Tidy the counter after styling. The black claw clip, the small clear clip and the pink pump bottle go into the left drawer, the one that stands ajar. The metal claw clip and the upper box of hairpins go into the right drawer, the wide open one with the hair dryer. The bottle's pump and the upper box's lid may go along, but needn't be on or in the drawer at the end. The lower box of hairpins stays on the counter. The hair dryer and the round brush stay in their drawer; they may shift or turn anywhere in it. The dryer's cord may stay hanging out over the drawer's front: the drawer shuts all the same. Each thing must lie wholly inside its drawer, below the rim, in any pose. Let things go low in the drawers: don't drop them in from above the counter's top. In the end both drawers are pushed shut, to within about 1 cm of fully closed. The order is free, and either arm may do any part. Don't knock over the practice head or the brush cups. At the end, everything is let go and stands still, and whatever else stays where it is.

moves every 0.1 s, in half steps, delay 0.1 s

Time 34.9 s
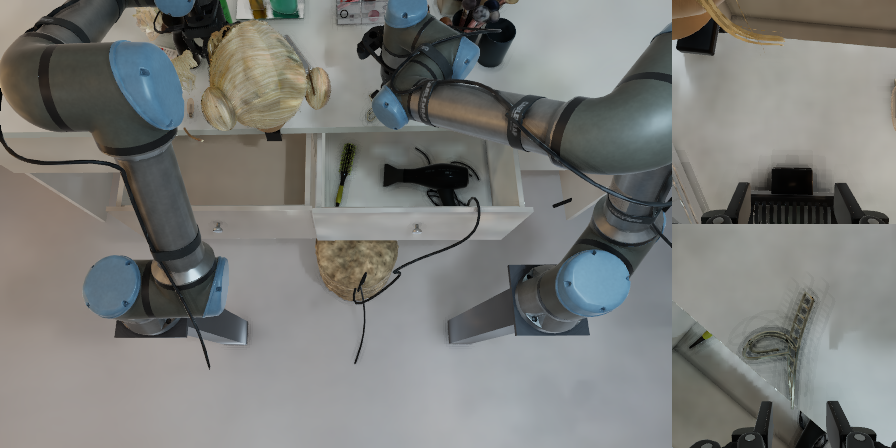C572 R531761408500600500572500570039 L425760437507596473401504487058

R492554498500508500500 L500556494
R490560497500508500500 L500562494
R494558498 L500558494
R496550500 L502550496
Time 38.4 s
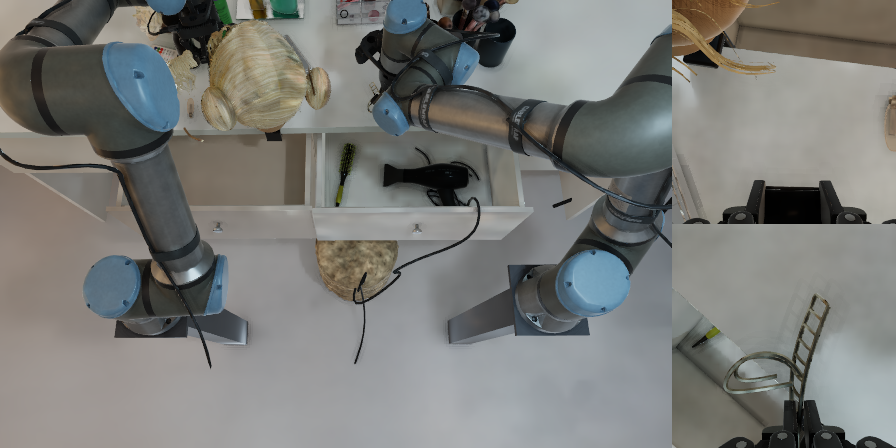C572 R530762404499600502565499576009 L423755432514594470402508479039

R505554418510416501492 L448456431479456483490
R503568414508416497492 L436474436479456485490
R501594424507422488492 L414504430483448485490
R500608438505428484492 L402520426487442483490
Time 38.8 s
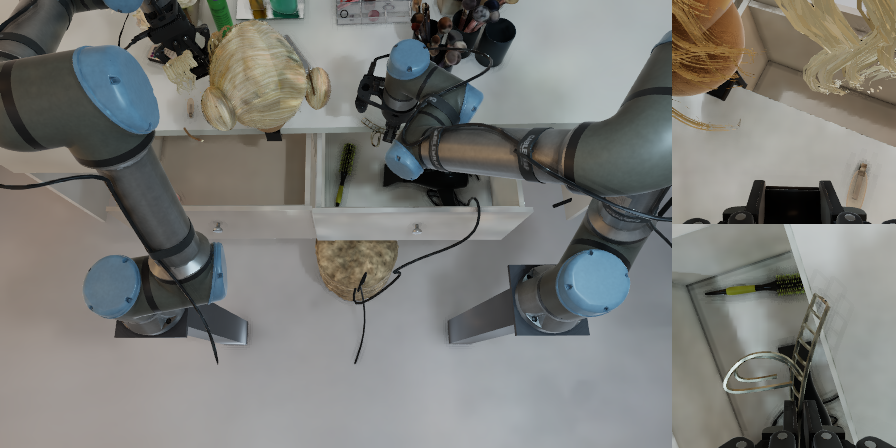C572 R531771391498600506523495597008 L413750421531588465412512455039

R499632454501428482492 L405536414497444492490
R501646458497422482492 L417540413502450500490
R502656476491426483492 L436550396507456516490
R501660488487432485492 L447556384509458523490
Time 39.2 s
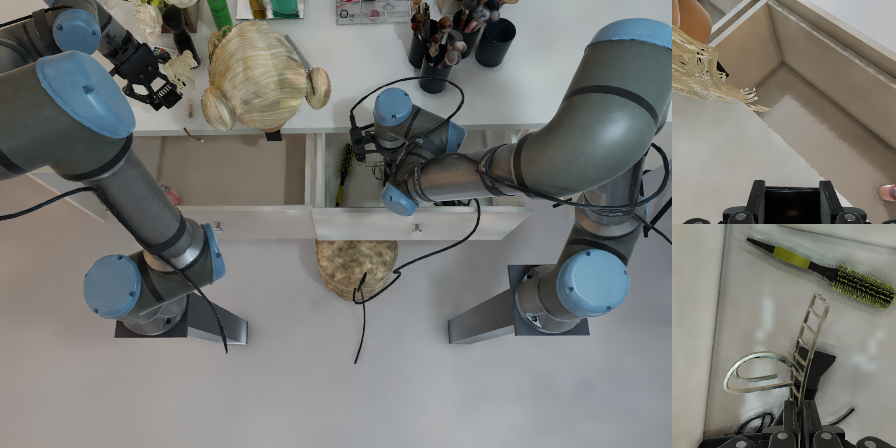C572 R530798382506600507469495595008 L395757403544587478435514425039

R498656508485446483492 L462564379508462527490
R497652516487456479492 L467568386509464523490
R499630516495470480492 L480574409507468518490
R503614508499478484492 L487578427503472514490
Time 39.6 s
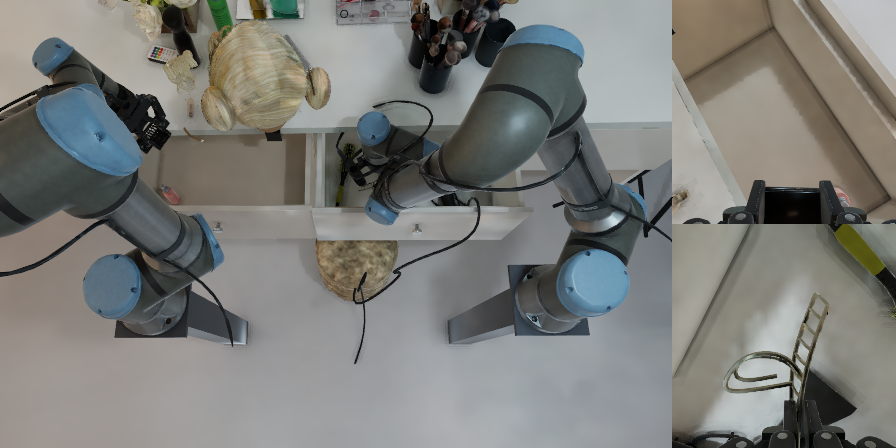C572 R529822384514599502444506583008 L390767384534593491451510414039

R504586500501488492492 L499598452497472512490
R504574500500496496492 L504618464491470511490
R506550498 L511638481485466509490
R506536498 L515646491482466505490
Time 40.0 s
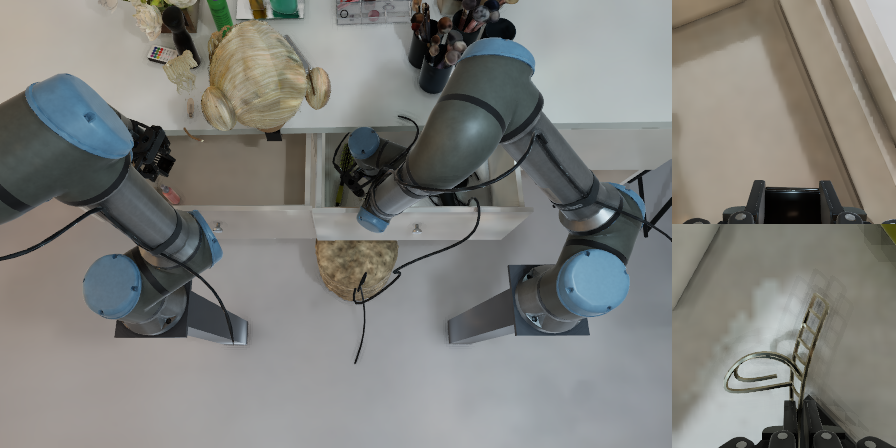C572 R530838385519598504438509578008 L389786375528596495467504406039

R504520498500500500516 L514650501480466499490
R504514500500500500516 L514648507480466493490
R502508500500500500516 L509644509485464489490
R502506498500500500507 L512638505491462489490
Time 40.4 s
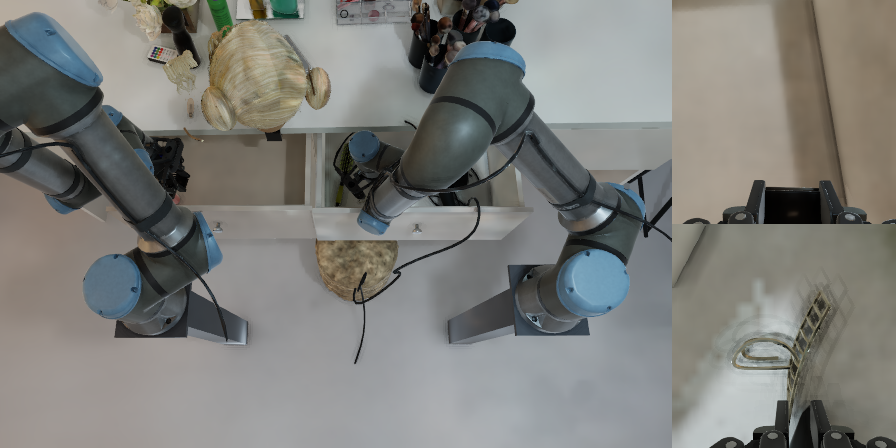C572 R530841385519598504439509578024 L391816376531594490492492401039

R502504498 L510616497497472492490
R504504498 L510598493498480494490
R502504498 L510574493500492496490
R502504498 L512564495
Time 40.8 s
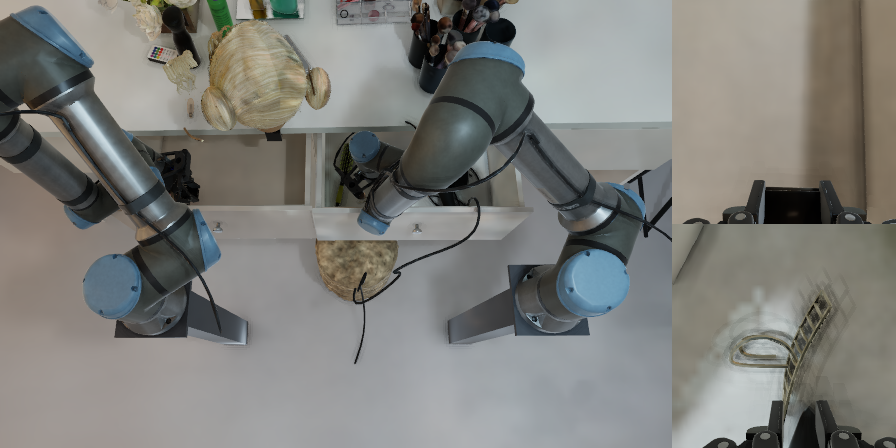C572 R530842385519598504439509578025 L393835376536593494506491401039

L510542495
L508532495
L504516496498500500516
L504512498498500500516
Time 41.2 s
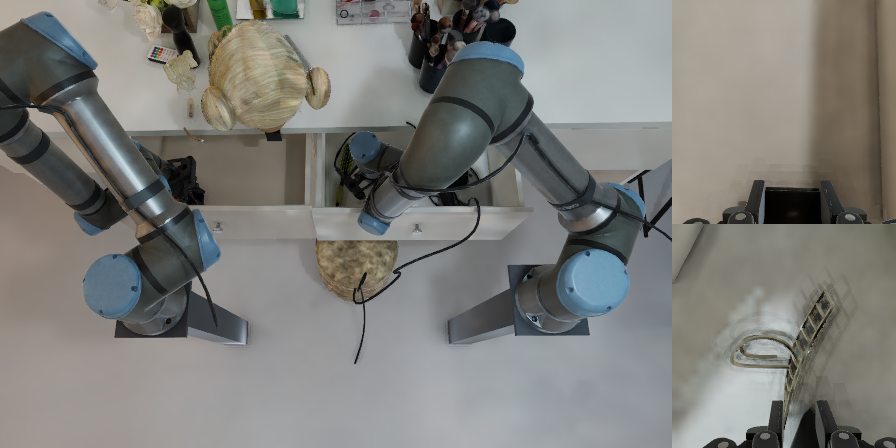C572 R530842385519598504439509578025 L394841376536593494506491401039

L504504498500500500516
L502502498500500500512
L502502496
L502502496
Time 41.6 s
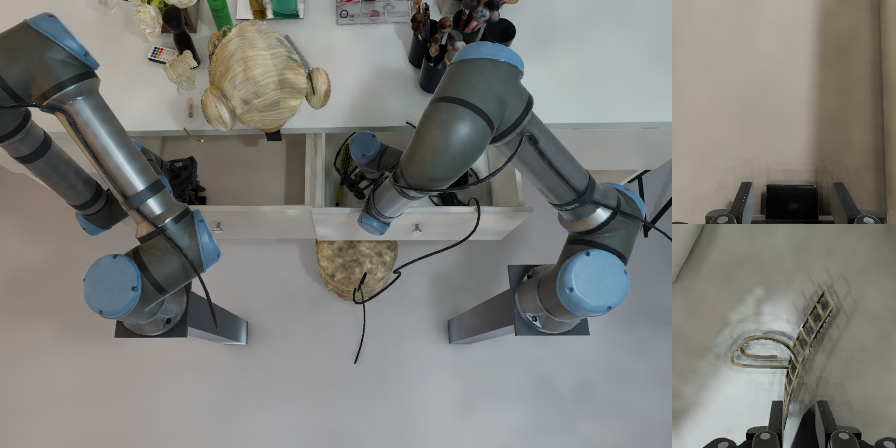C572 R530842385519598504439509578025 L394842376536593494506491401055

hold
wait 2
R498480500 L498482500
R496460498 L494462502
R490422499500496500500 L488428507502506502500
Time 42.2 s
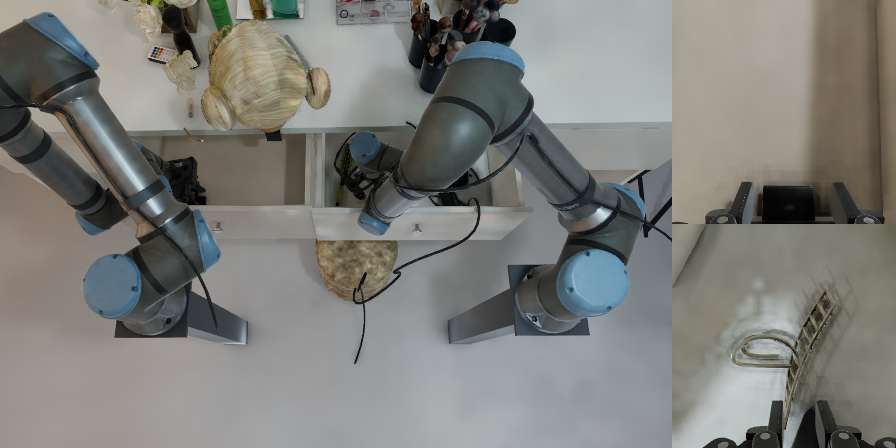C572 R530840384519598504439509578025 L394841375536593493506490401055

R486402499500494502500 L483408513504512504500
R478374503506478506512 L481382513511530513500
R474362504514466507512 L481372513519544519500
R463352512530452504525 L484366503525546522500
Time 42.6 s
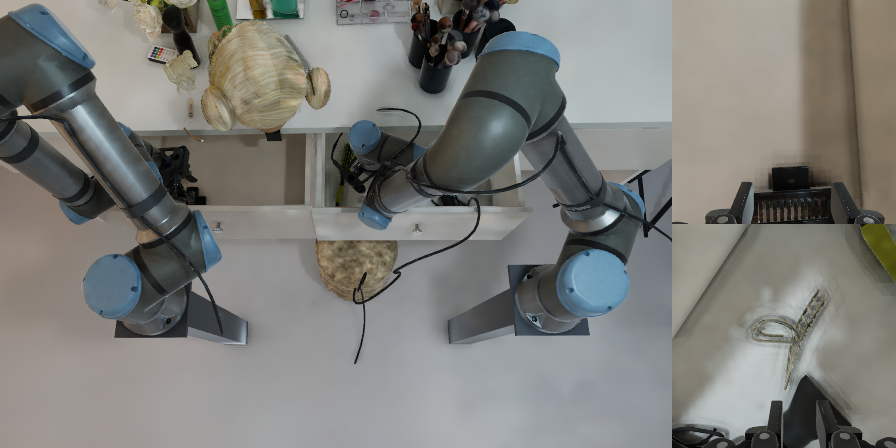C572 R527819384516598509430505571036 L391820377529595493490496401055

R457354519540448503514 L484370499525538520500
R448356529550444501528 L484366497527536516500
R444358535554442499517 L482360505527538514500
R439366546558440498529 L481366517527540510505
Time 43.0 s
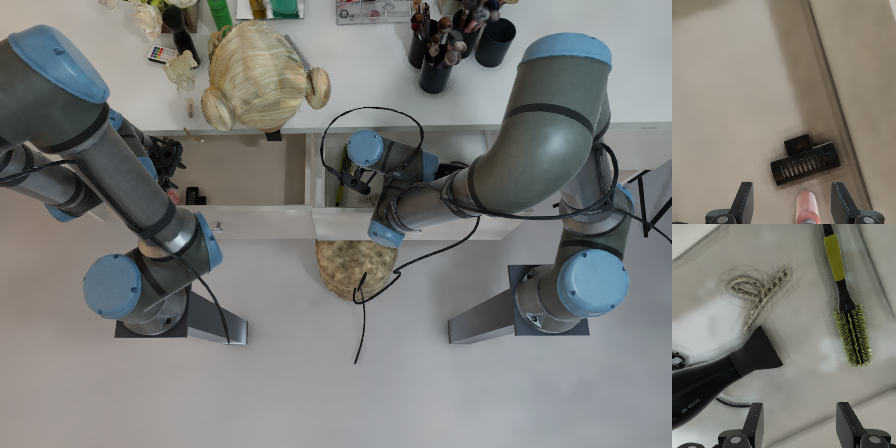C572 R520796388509593537412490546057 L389799377519598502469508405055

R438372554556440496518 L482378527526540508505
R436392566552444495521 L488404531528540508506
R435408570546448495510 L490420531529540510500
R429440584546446499507 L504442530535544514500
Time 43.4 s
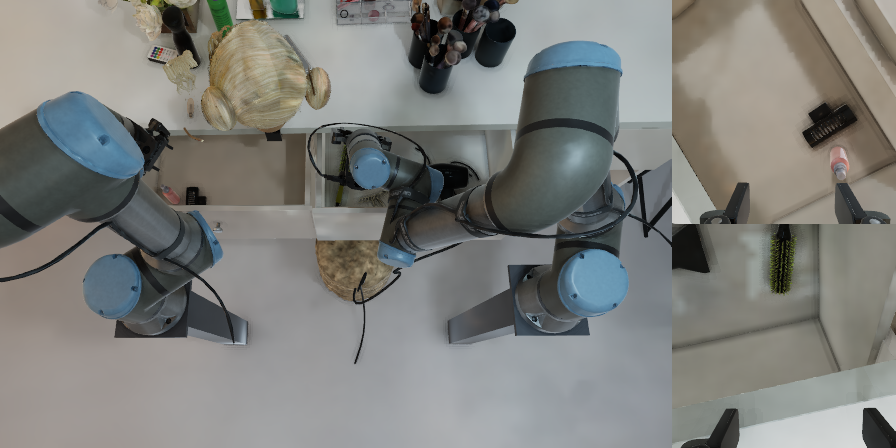C572 R507772400488571569401483501088 L386776382516597517442523422060

R424458595546442501500 L516452533539546518500
R415480605546438501500 L531466542541554525500
R411486609544436501500 L541472551538558530500
R414492595534448498500 L537476554538564534500
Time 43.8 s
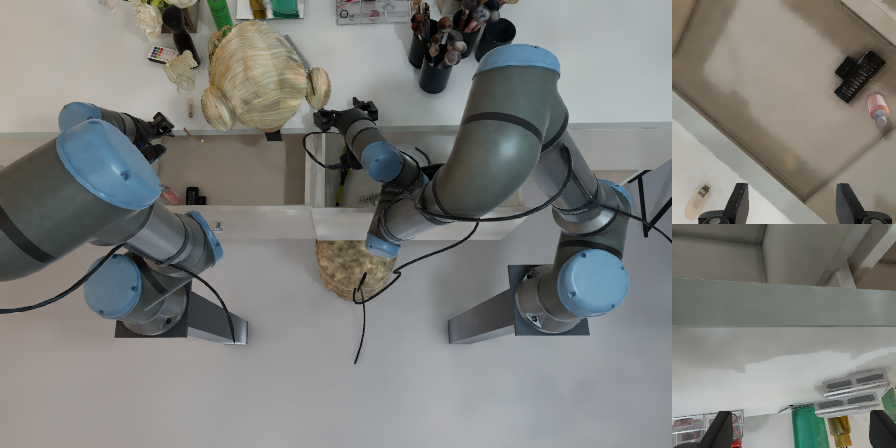C572 R493767415463552577408487464088 L389769388511593534420529447061

R423492579526460498500 L527478554540564537500
R436490556514478493500 L521480551544562535500
R449490545510484493500 L525482548546560533500
R462490530504492492500 L526486540540548529500
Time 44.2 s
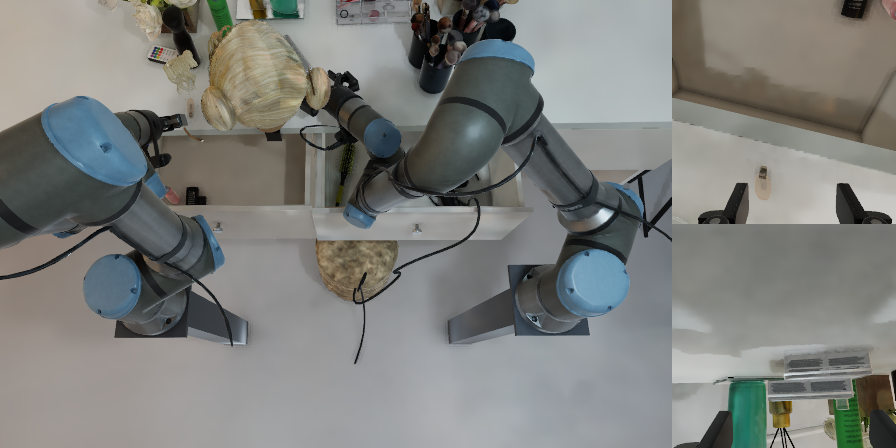C572 R479765429446542573419496442088 L395765398509584554402517490061

R470492524504494494500 L524490534535540524500
R485496513 L519496523525524518500
R496498506 L515498515517518511500
L506500506508506504500
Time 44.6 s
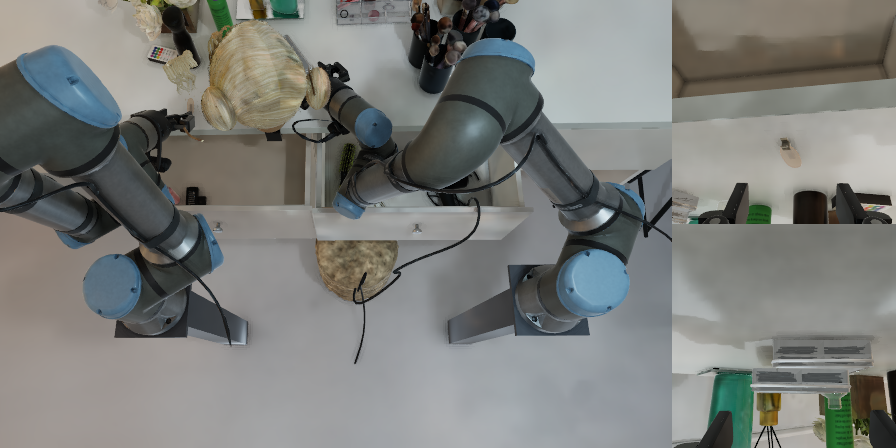C572 R475764433445542572421500439088 L399763404512572568401502516061

L502500502
L498500502
hold
hold
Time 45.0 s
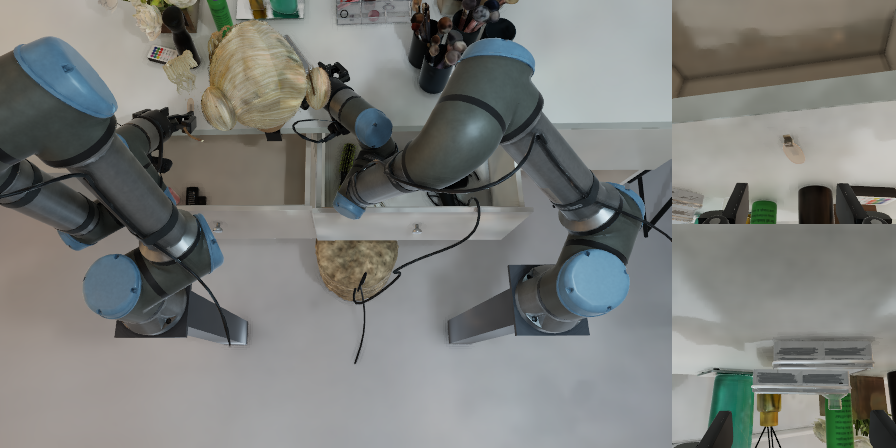C572 R475764433445542572421500439088 L399763405512571570402500517061

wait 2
R487504511 L501512512500502500500
R475510522 L504526524500506500500
R468520534 L506540536500508500500
R470524534 L507544541500508500500
R472526536 L508540539
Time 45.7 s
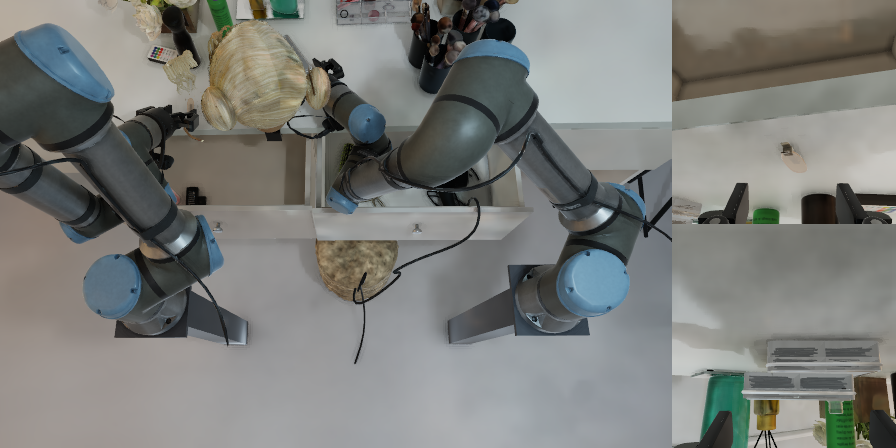C572 R470766438445542572421500439088 L400770410515571569402500521061

R474526536 L508534533
R480522529 L505522520
R485516521 L503516514
R491510511498500500460 L501508508502500500460
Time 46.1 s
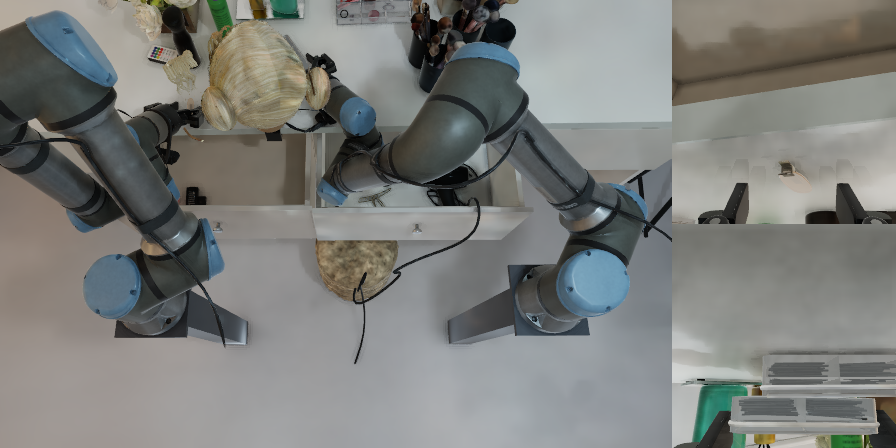C572 R466769443445542572421500439088 L401774415516571569402500522061

R496510508500500500460 L502506506502500500460
R498506504500500500460 L500502502500500500460
R498506502500500500460 L500500502500500500460
R513496489498500498460 L500500500500500500473
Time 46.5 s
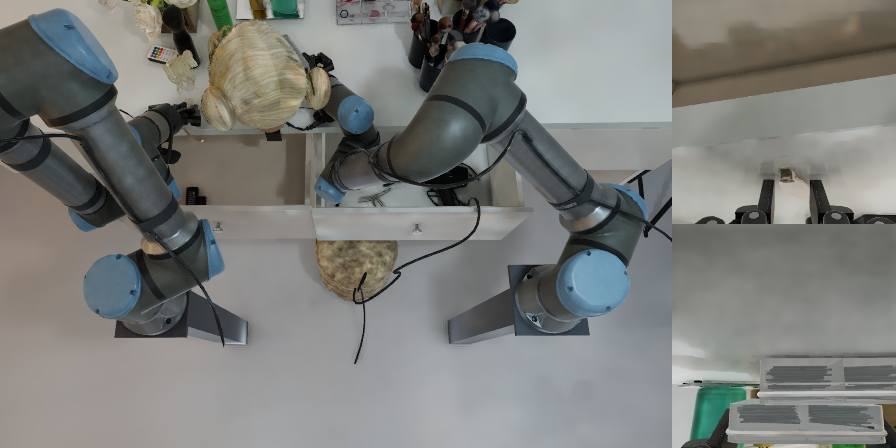C572 R465770444444541572421500439081 L401775415516571569402500522023

R525486478498500498460 L500500500500500502480
R545478459 L500500500500500500489
R553472451 L500500500500500500489
R549478455 L500498502500500500489
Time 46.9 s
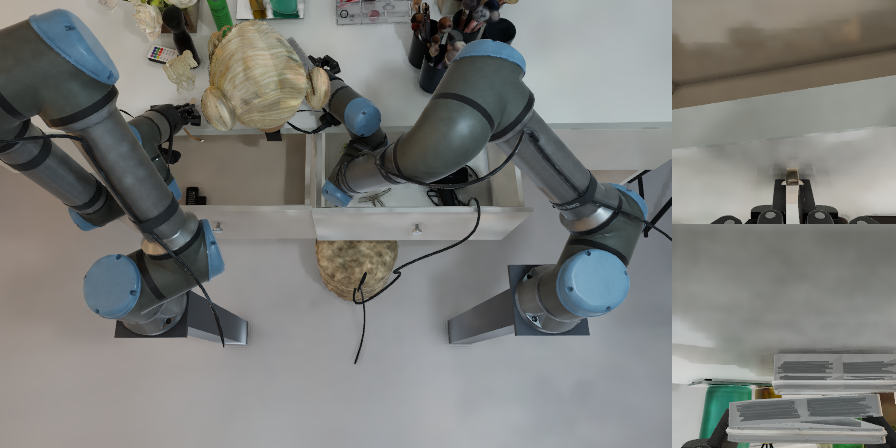C572 R472767438445543572421500439081 L401775415516571569402500522011

R534482468
R515490485 L499482490
R506492494 L495464482
R498496500 L490446461
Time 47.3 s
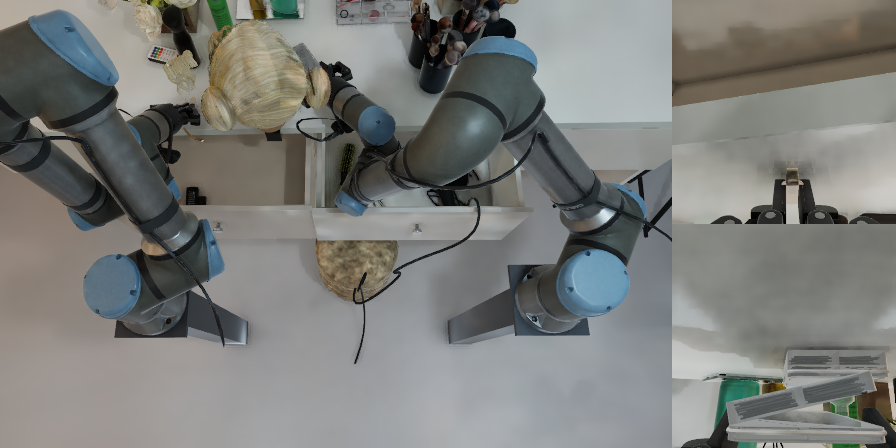C572 R477766434445543572421500439081 L401773414515571569402500522011

R498496500 L487444447
L489454449
L492466463
L495484484
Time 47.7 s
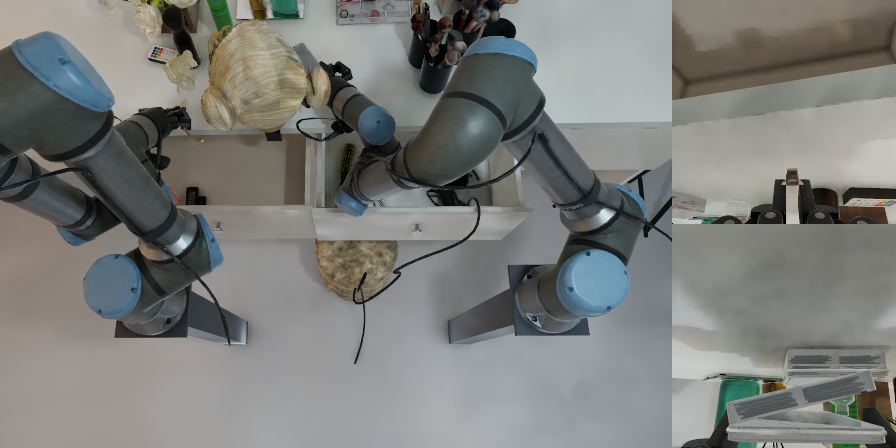C572 R477765434445543572421500439080 L399765406515571569402500522011

L499494492
hold
hold
hold
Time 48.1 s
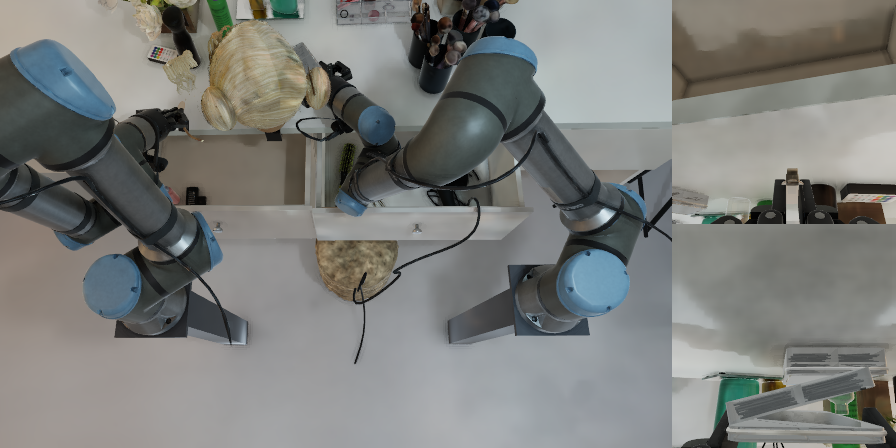C572 R477765434445543572421500439080 L399763405515571569402500522011

hold
R515492489502494502490 L500506494496512502490
R530484476504490504490 L501508488492522503490
R563476450506478502490 L500510476485536509490
R584474433506472500490 L500512468483544513490
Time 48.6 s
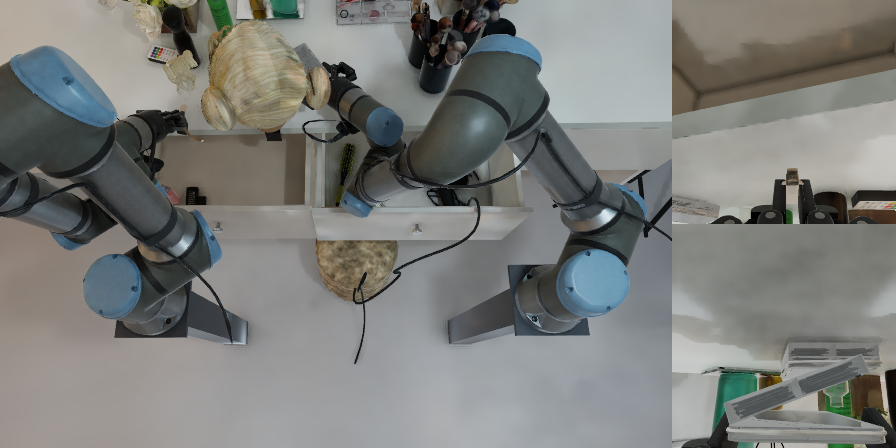C572 R481763430440540569425500434080 L399765402522575563406500533011

R606478414502464494490 L493512445483548515490
R610484407499460488490 L488510431483544515490
R615494399497458484490 L487522427485536515490
R613500397497458482490 L488536435485532513490
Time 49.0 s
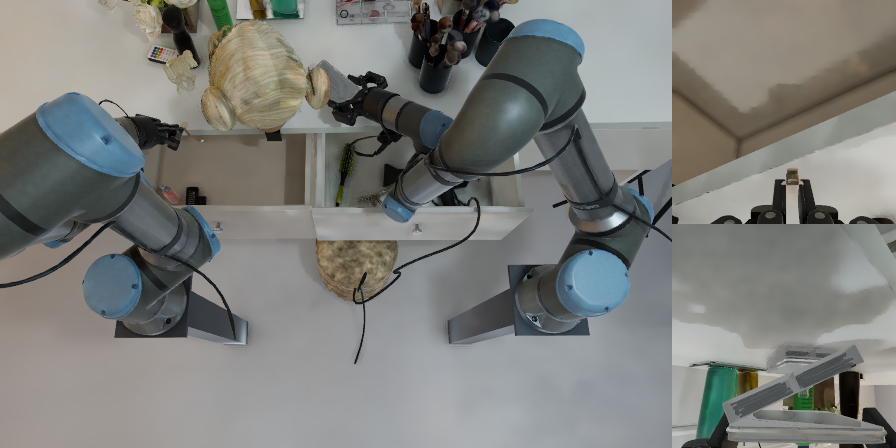C572 R499759415428543555440503420080 L398767393530583548418497557011

R609512393495460480490 L487572447483534515490
R607518391495458480490 L487598457481536519490
R605534394491462477490 L498630466479546519490
R603542398491464477490 L508642470475554514490
